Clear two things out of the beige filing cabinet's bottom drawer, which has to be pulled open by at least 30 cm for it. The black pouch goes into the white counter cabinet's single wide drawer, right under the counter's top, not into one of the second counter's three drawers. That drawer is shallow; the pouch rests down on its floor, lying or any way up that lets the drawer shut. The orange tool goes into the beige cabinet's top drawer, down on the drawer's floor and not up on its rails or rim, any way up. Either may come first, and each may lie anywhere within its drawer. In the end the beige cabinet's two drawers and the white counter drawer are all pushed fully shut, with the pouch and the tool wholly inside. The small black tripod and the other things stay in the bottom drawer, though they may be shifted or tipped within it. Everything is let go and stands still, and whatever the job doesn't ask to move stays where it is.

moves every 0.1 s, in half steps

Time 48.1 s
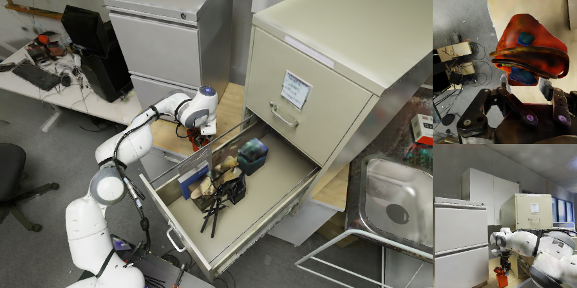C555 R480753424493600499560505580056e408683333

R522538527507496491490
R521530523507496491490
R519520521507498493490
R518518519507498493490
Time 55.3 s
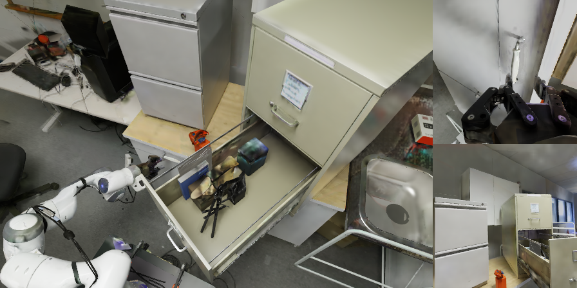C555 R423789421557551564520416550038e334716297

R496500497
R497500495
R497500495
R499498496
R499498496
R499498496
R499498496
R499498496
R499498496
R499498496
R499498496
R501500496
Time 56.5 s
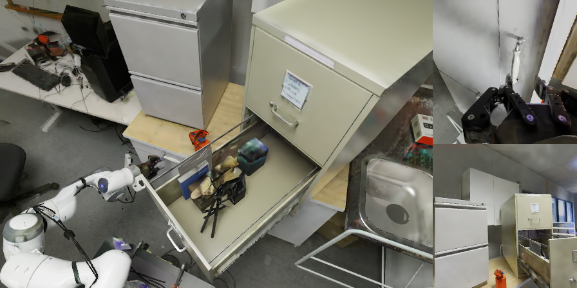C555 R423789421557552564521416550038e335716297

hold
hold
hold
hold
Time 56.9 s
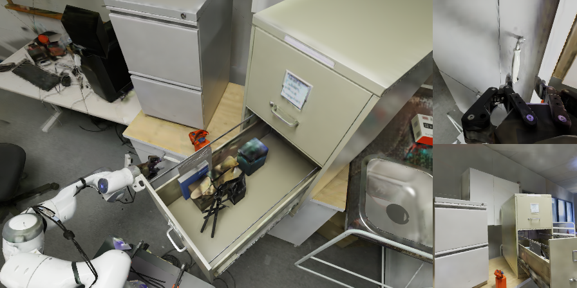C555 R423789421557552564521416550038e334716297

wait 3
R508512513
R515522524
R527536538
R535548551
R540552558
R538548558
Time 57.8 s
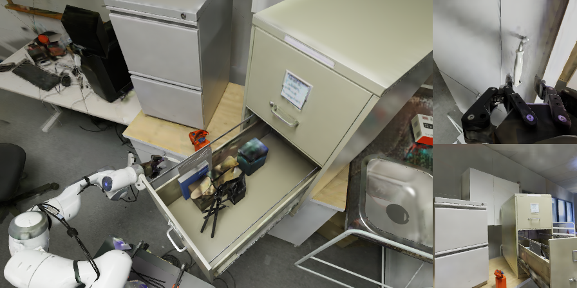C555 R426793424557553563521417551038e336720300

R533544551502498498500
R526538546
R519532539e525538538
R517526539e525528538
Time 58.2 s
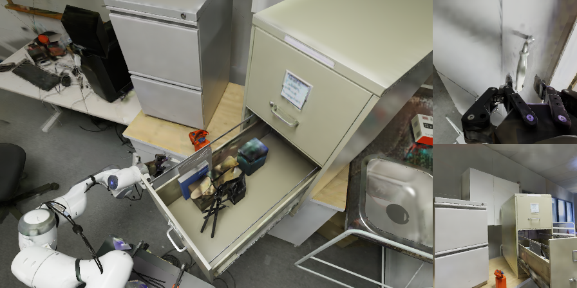C555 R430797428557553563520417551038e338725304

R517522537
R519520535
R520520531
R517520527
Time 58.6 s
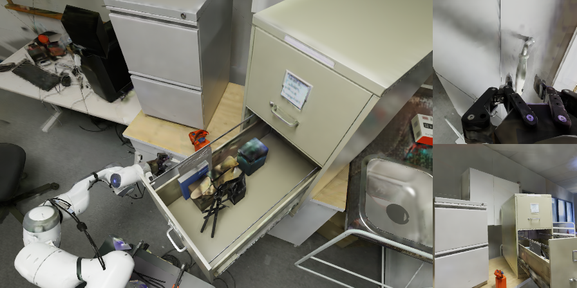C555 R431798431556553563521417552038e340725307

R513520522e520516527
R510518517e517516523
R508514515
R508512515
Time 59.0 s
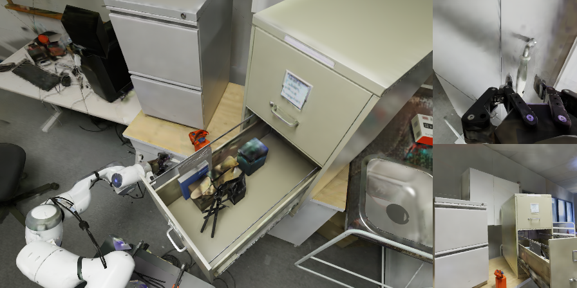C555 R431799431556553563520417552038e341725308

R508510513
R509510511
R507508509
R505504505
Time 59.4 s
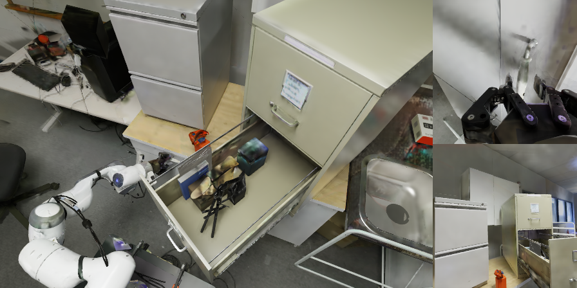C555 R432800433556553564520416551038e343726310

hold
hold
hold
hold
hold
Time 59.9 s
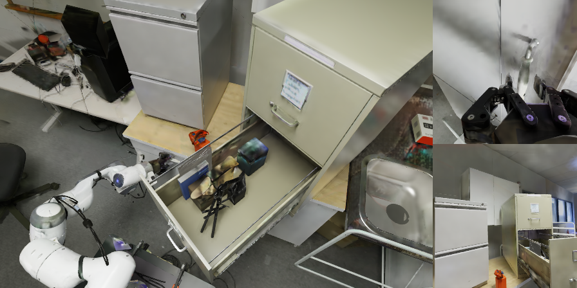C555 R433800433557552564520416551038e343727311

R498498500500498500462
R498498500500498500462
R498498500500498500465
R496498499500498500474
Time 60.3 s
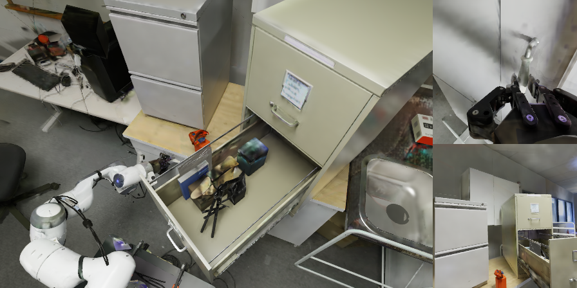C555 R433800433557552564520416550015e343727311

R494498499500498500483
R496498501500498500488
R496498501500498500488
R496498501498498500488
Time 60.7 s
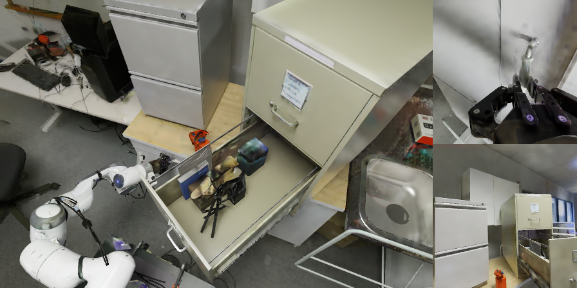C555 R433800433557551564520416550012e343728310

R496498501e498494498
R496498501
R496498501
R496498501
R488498482
R481498465
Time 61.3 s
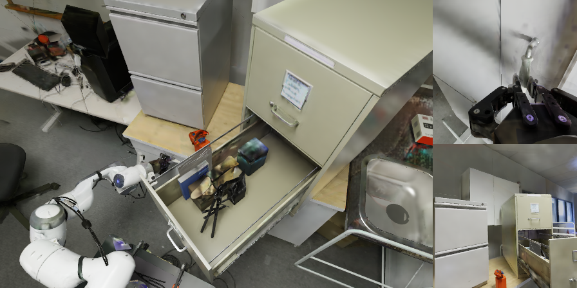C555 R433800433556552564520416551012e342728309

R470498437
R460498412
R462498412
R457496403
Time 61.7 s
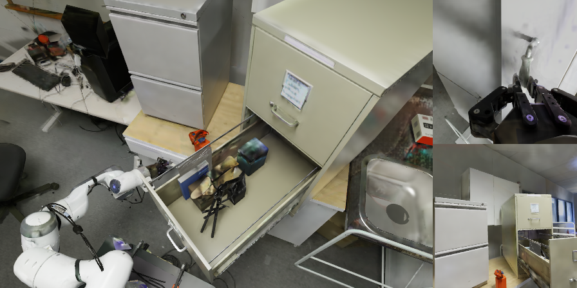C555 R430800424556552564520416551012e337729302

R455496399e455480415
R454496395e458474413
R463496418
R461496414
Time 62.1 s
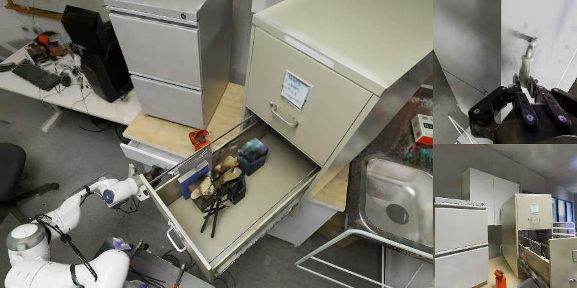C555 R425800413556551565519416550012e332730291

R460496408
R456496397
R462496412
R459496403
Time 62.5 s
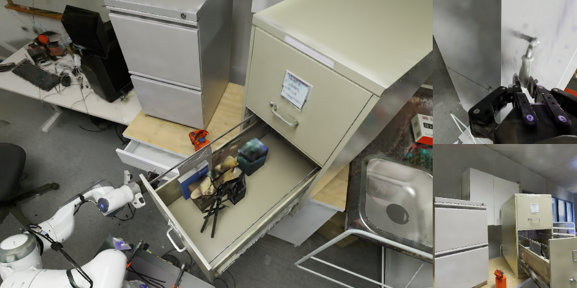C555 R422800404556551565518415550012e329729281

R457496399
R453496388
R461496406
R457496399
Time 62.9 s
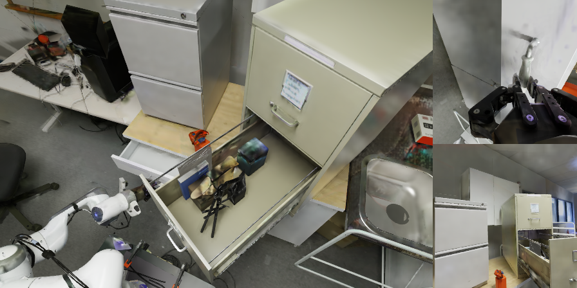C555 R418800394556551566518416550012e327727272

R456496395
R455496389
R461496406
R462496408
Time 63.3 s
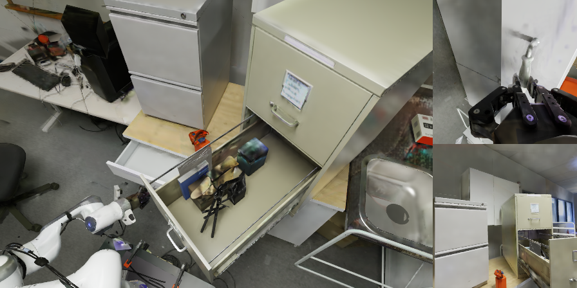C555 R414800384555551566518416550012e326723263

R465496416
R467496421
R468496427
R471496433
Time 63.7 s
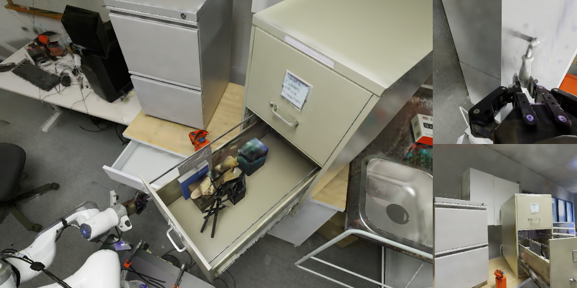C555 R411800377555551566518416551012e326720257

R474494440
R475494444
R477494448
R477494448
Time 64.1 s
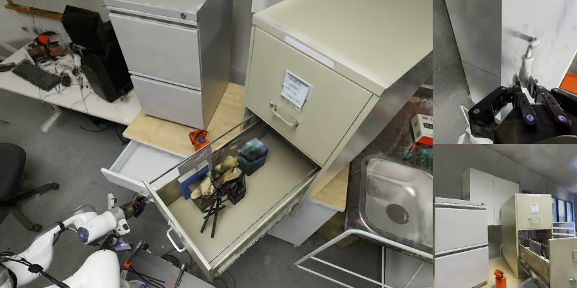C555 R410800373555552565518416551012e326718254

R477494448
R479494451
R480494455
R481494461
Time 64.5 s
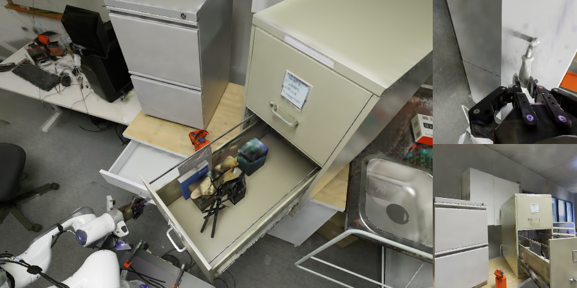C555 R409800371555552565518416551012e327717253

R485494466
R484494468
R484494468
R484494468
R484494468
R484494468
R492498485500502500522
